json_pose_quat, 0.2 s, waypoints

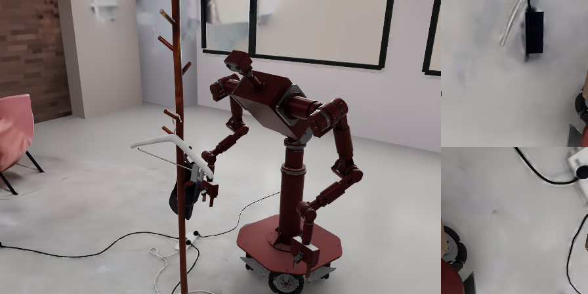R 326 -399 421, 12 2 -99, 0 -100 -2, 74. L 321 414 419, 12 2 -99, -3 -100 -3, 74. Base. Camera 1505 1489 1600, -53 -78 -34, -83 56 0
{"right": {"position": [0.326, -0.399, 0.421], "rotation": [0.008, -0.998, -0.001, -0.061], "gripper": 0.074}, "left": {"position": [0.321, 0.414, 0.419], "rotation": [0.013, -0.998, 0.014, -0.060], "gripper": 0.074}, "base": [0.000, 0.000, 0.000]}

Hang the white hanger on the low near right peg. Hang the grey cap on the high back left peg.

{"right": {"rotation": [0.008, -0.998, -0.001, -0.060]}, "base": [0.009, -0.005, 0.008]}
